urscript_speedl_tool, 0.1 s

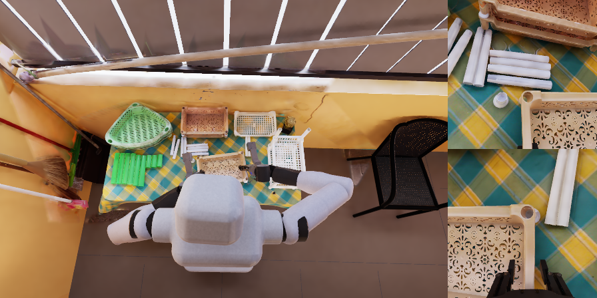R 133 1269 309, -25 91 32, 97 21 14, 35. L -120 1264 276, 10 85 51, 97 -19 13, 13. Camera 1309, 1 95 31, 100 -1 0

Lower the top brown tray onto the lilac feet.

speedl(in_tool([0.000, 0.000, 0.000, 0.00, 0.00, 0.00]), a=5) # right
rq_move(140) # right
speedl(in_tool([0.000, 0.000, 0.000, 0.00, 0.00, 0.00]), a=5) # left
rq_move(255) # left
